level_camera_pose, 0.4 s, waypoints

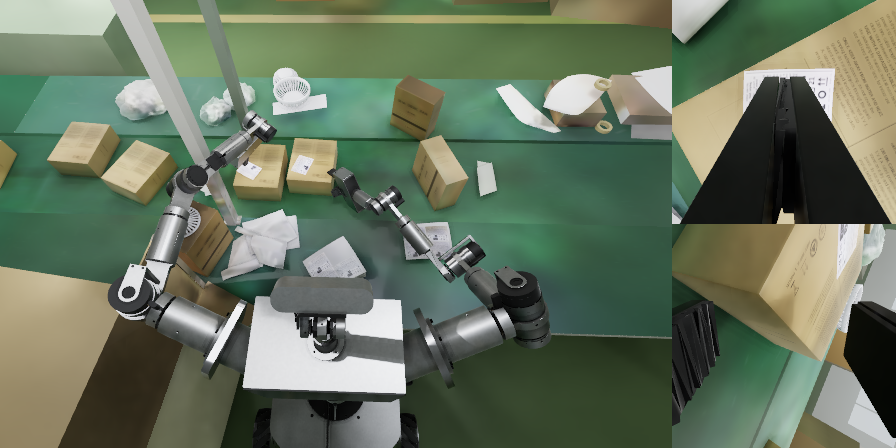R -21 1086 790, -43 52 74, -37 -85 38, 63. L -367 1058 860, -32 93 20, 52 -1 85, 0. Camera 1198, -2 87 49, 100 2 0
R495771448457552574463415538063 L408764465468593520552499585000

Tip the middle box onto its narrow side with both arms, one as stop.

R495772448457552574463415538061 L408764465466592522554500584000
